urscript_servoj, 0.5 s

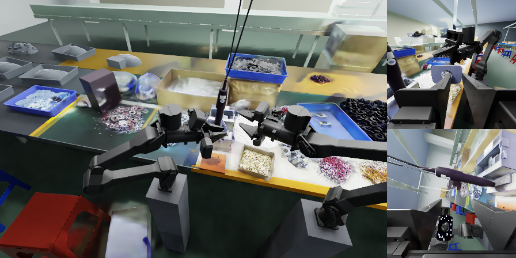R joints 60 69 39 24 -4 78, 187 49 267, 43 90 -10, 14 -18 -97, 60. L joints -56 11 28 -22 10 0, 96 113 275, 40 -91 -9, -91 -41 1, 19. Camera -371 100 715, 71 17 -68, 23 -97 0
servoj([1.0550, 1.1973, 0.6747, 0.4171, -0.0642, 1.3638]) # right
rq_move(77) # right
servoj([-0.9761, 0.1970, 0.4932, -0.3816, 0.1777, 0.0079]) # left
rq_move(199) # left

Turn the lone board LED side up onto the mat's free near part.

servoj([1.2516, 1.1881, 0.5554, 0.6541, -0.0973, 1.6360]) # right
rq_move(72) # right
rq_move(217) # left
